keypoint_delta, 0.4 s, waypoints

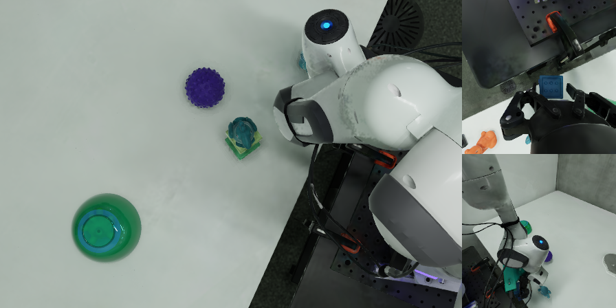R 225 1267 145, 22 94 -27, -77 0 -64, 78. Camera 1363, 0 100 4, 100 0 0

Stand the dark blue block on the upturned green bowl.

R504510497494502501502502506
